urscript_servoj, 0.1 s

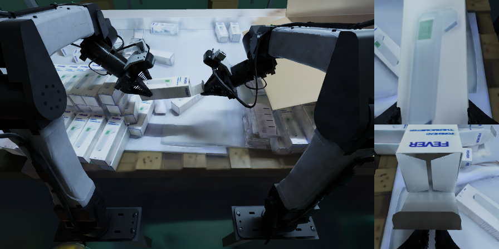R joints 6 99 76 -55 -55 -73, 330 -57 162, 3 82 -57, 99 -8 -6, 8. L joints -1 109 94 -79 45 94, 342 107 163, -7 -70 -71, -100 8 2, 43. Camera -80 -2 546, 60 0 -80, -1 -100 0
servoj([0.0984, 1.7311, 1.3232, -0.9671, -0.9574, -1.2669]) # right
rq_move(232) # right
servoj([-0.0176, 1.9033, 1.6411, -1.3753, 0.7770, 1.6458]) # left
rq_move(139) # left

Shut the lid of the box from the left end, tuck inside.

servoj([0.1523, 1.6815, 1.3670, -0.9214, -0.9223, -1.1584]) # right
rq_move(233) # right
servoj([-0.0167, 1.9040, 1.6407, -1.3752, 0.7741, 1.6452]) # left
rq_move(148) # left
